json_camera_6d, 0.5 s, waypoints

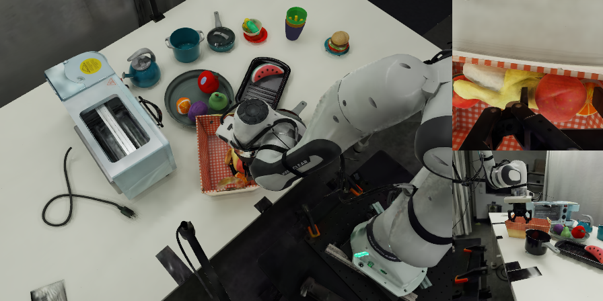R 60 44 1086, 0 38 92, 22 90 -37, 71. Camera 1059, -1 -45 -89
{"arm": {"position": [0.060, 0.044, 1.086], "rotation": [0.976, -0.200, 0.083, 0.217, 0.902, -0.373], "gripper": 0.071}}

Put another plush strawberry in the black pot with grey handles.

{"arm": {"position": [0.059, 0.044, 1.086], "rotation": [0.976, -0.202, 0.082, 0.218, 0.902, -0.373], "gripper": 0.031}}
